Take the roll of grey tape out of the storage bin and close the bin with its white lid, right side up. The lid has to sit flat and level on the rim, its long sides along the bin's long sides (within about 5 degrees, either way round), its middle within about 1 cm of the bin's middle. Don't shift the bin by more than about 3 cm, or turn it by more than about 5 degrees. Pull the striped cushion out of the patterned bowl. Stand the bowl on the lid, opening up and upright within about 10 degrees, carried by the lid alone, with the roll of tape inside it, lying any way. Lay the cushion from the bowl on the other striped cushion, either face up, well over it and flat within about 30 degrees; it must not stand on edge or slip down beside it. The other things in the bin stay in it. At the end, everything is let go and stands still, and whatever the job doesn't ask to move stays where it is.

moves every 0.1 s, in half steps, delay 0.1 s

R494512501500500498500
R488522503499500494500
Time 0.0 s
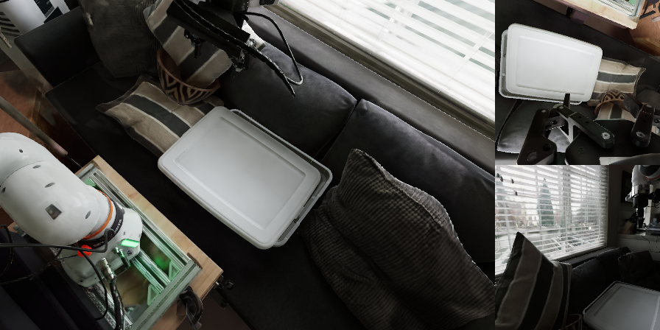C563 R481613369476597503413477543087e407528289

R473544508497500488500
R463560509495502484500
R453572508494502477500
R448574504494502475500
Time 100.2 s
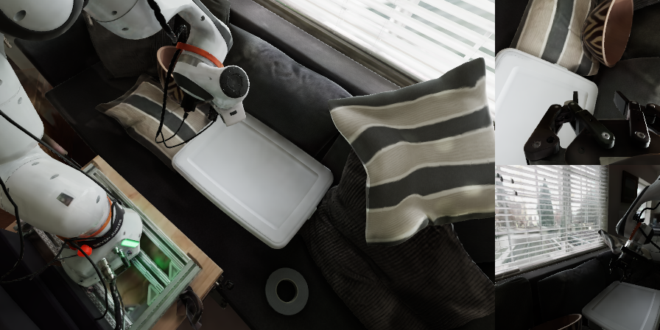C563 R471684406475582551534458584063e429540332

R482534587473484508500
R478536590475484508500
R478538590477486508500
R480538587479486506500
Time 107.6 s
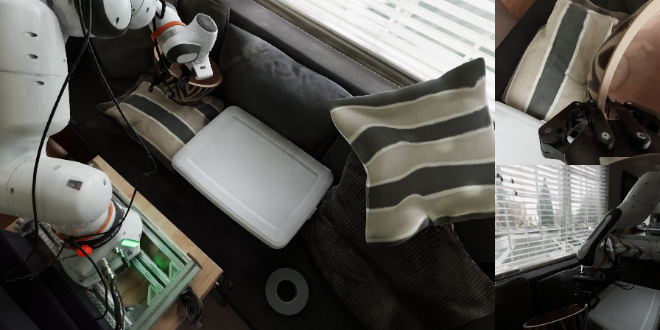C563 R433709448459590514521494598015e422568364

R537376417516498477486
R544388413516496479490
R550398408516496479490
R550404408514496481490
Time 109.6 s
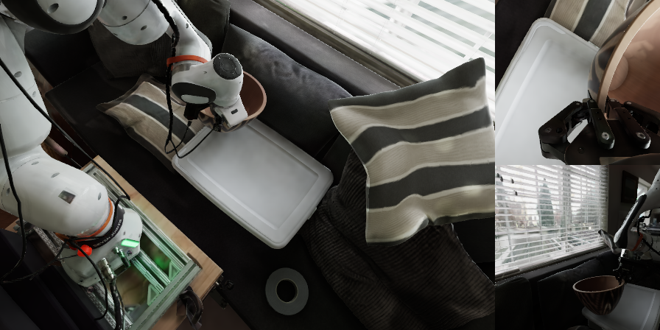C563 R476698393485596524520479596015e431544338

R565448441515498491490
R563448445515496491490
R563450447515496491490
R565450445515496491490
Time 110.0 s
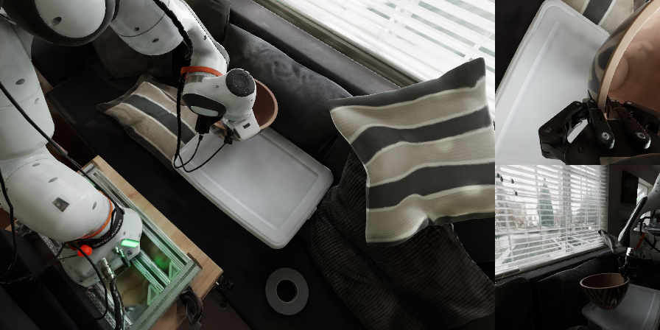C563 R486699382487596526521477595015e436544335

R567452442515496491490
R565454443515496491490
R567456444515496491490
R565458443515496491490
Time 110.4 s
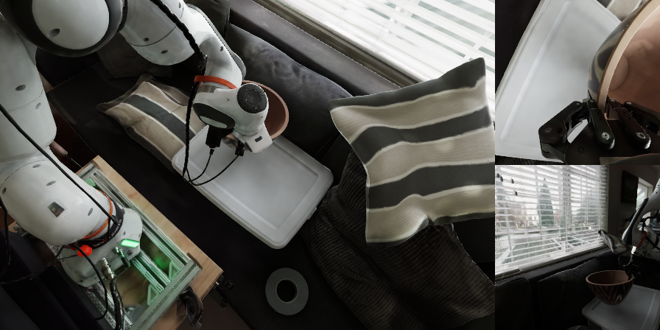C563 R496699371491596527520475595015e439544332

R565460445515496493490
R567464448515496493490
R569466450517496493490
R572468452517496493490
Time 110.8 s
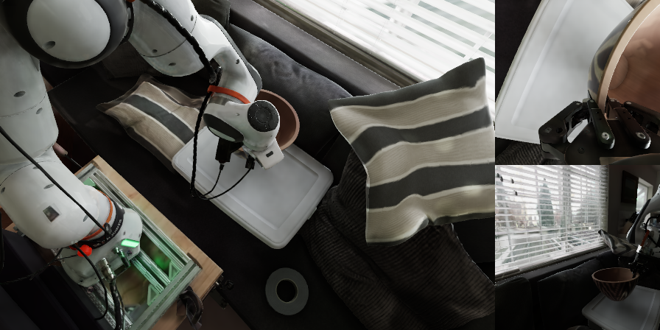C563 R504699360494596528519473594015e443544328

R572468458515496493490
R561466473514496495490
R554466481514496495490
R547466488514496495490
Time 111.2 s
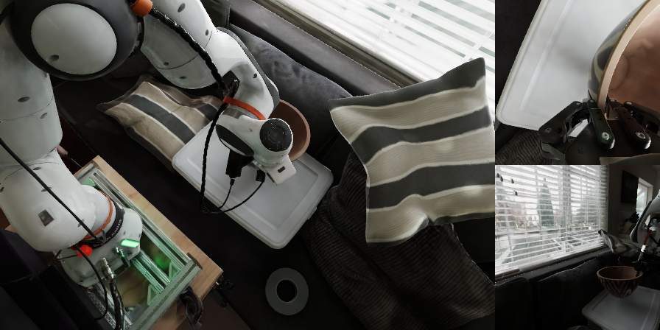C563 R512700351496595530519472594015e447545326

R543464492514496495490
R539464493512496495490
R536462497512496495490
R530462503512496495490
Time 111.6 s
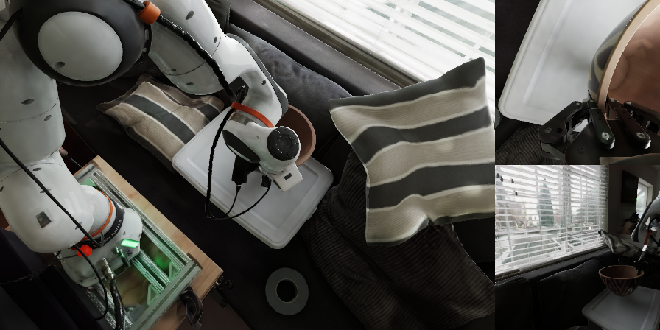C563 R516701347498595530519471594015e449546325

R528462504514496497490
R526462504514496497490
R528462502514496497490
R530460499512496495490
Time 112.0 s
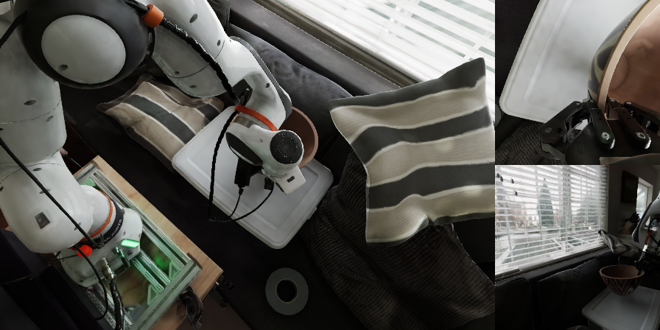C563 R518701346498595530519471594015e450547325

R528460500512496495490
R524460506512496495490e495482469
R519460510512496497490
R517460514512496497490
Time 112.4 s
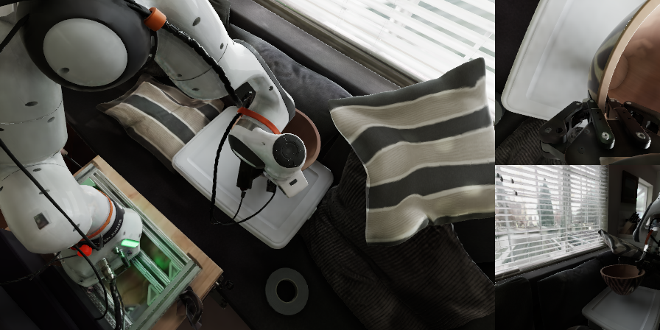C563 R520701344498595530519470594015e451547324

R517460515512494497490
R515460515512494497490
R513462513510496497490
R505466508508498497490
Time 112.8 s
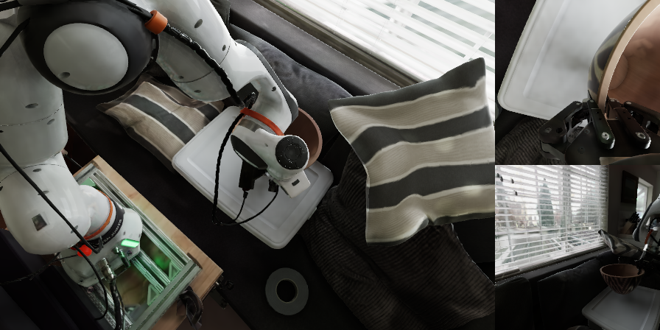C563 R521700344499594533518468593015e452547323

R499472506506498499490
R492484503
R488494501
R486504497
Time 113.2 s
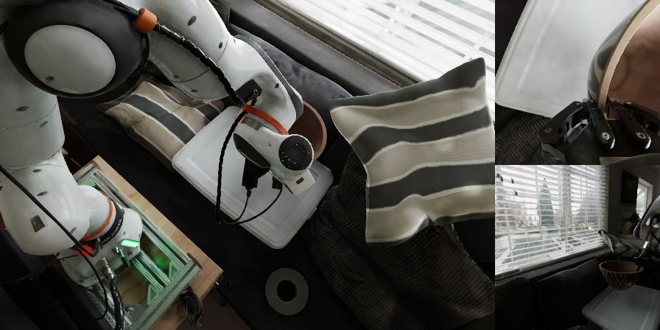C563 R524696346500593536517464592015e451545321

R488508495
R494508495
R500504496
R504502498
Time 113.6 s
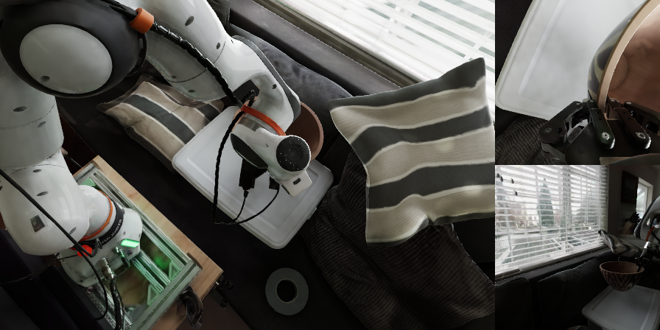C563 R521696346499593536517464592015e450545320

R506500499
R506500499
R506500499
R506500499
R506500499
R506500501
R506500501
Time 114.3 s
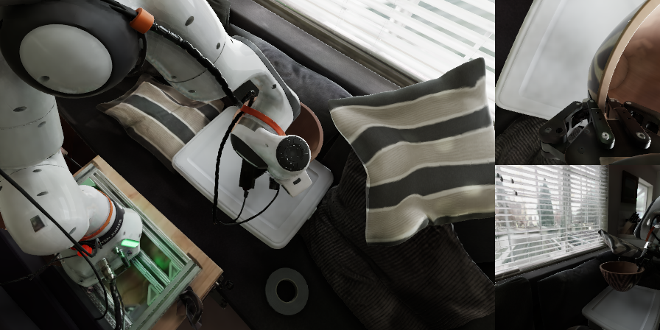C563 R521696345499593536516465592015e450545320

R504502500
hold
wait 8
R504514496
R506524495
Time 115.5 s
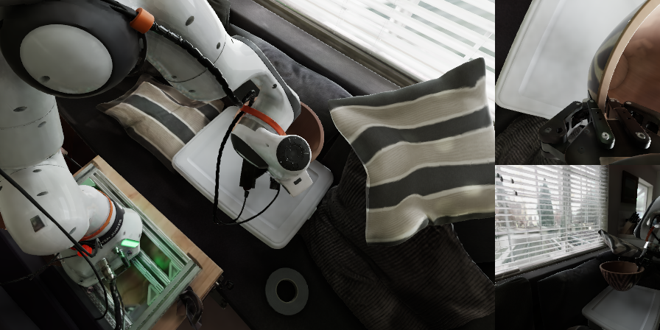C563 R522696345499593536516465592015e450545321

R515550489
R521572484
R528584480
R528590482504500496490
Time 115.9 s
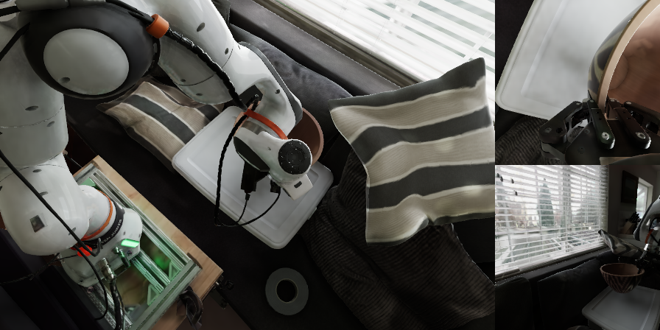C563 R522701343498594535517466593015e454548323

R523582490505500494490
R516570499505498494490
R511550507504498496490
R507534511504498496490
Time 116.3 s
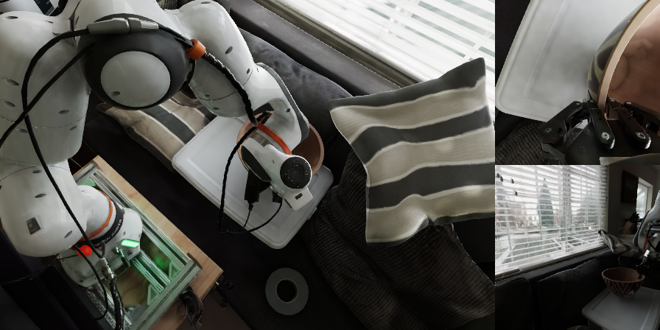C563 R525713340499594534518467593015e461556325

R505518510506498497490
R503510508506498497490
R499510506506498497539
R498508504506500497539
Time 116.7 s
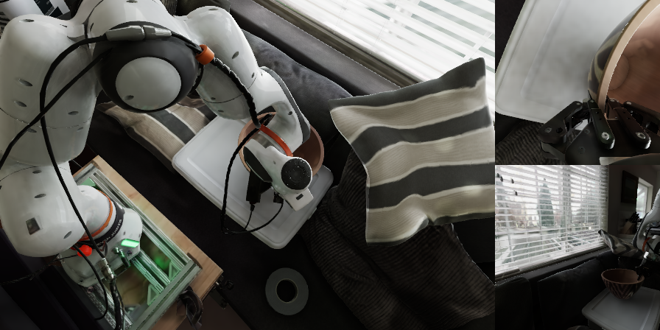C563 R526715341499594534517467593014e463558326

R498508504504500498538
R488512497502498500529
R483518492500498500521
R483516492500498502512
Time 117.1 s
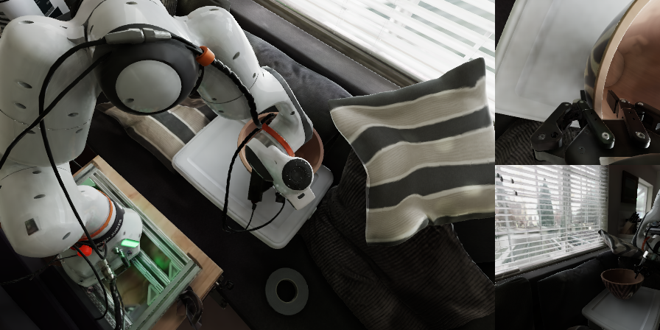C563 R528714343501593536517464592040e463558325

R485516493
R489512493
R494510497
R498506498
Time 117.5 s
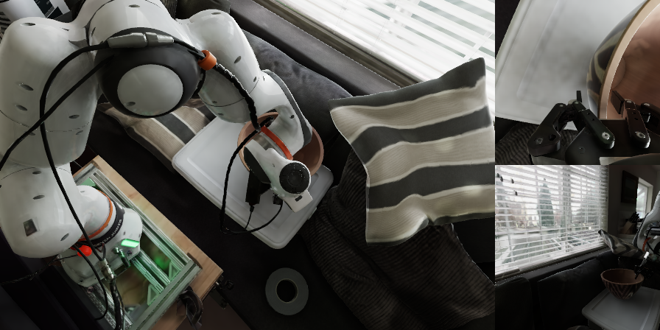C563 R526715342500593537517464592053e464559324

R502504498
R502502498
R504500498
R504500498
R505486494
R503472488
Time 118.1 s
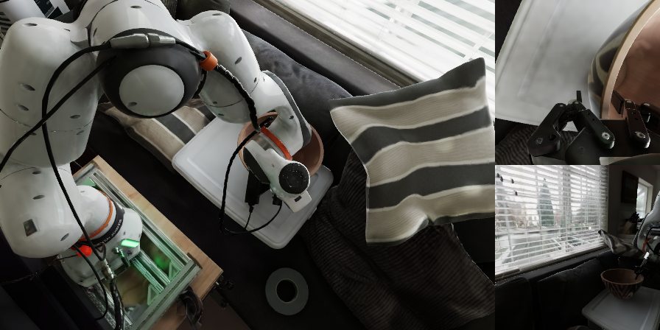C563 R525716342500593537517464592053e464559324

R502434472
R500398456
R493392441498500502500
R481400436500502504500
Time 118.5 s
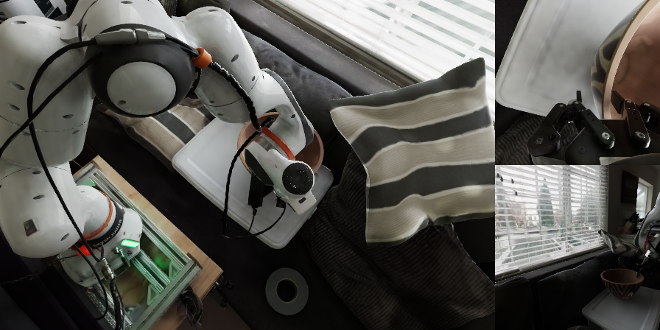C563 R528711337501594534515466593053e462556323

R472432429497502506500
R466462425495502506500
R467486419493502507500
R471498415491502507500
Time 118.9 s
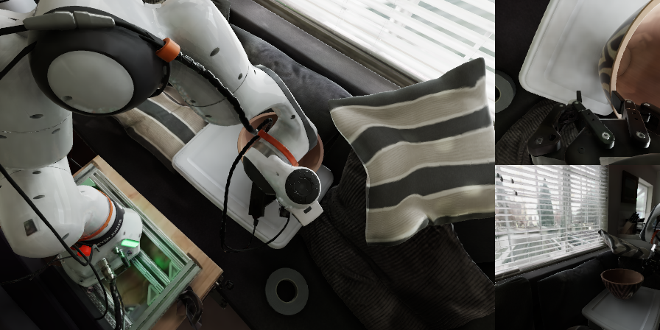C563 R529702327503595532515468593053e457549318

R475504412492500505505
R482506408492500505505
R484508404492500503506
R486512402490500503500
